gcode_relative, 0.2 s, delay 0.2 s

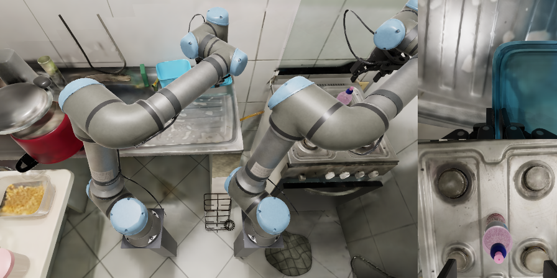R 496 -656 309, 0 0 -100, 0 100 0, 88. L 551 -64 239, 0 0 -100, 97 26 0, 9. Camera -196 -25 981, 53 0 -85, 0 -100 0

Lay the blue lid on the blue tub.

T2 G91 G1 X0.1 Y-0.5 Z-0.1 A0.0 B0.0 C0.0 S0.0
